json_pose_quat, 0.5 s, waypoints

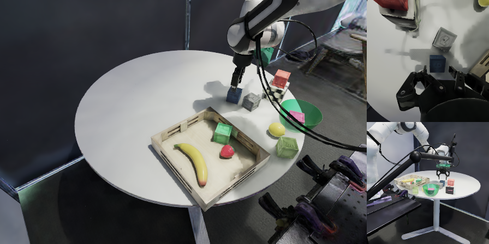R 679 -165 74, 0 0 -100, -44 90 0, 74. Camera 222 490 608, 56 -44 -71, -61 -79 1
{"arm": {"position": [0.679, -0.165, 0.074], "rotation": [0.002, 0.228, -0.974, -0.002], "gripper": 0.074}}

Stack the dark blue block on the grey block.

{"arm": {"position": [0.675, -0.164, 0.035], "rotation": [0.001, 0.229, -0.974, -0.001]}}
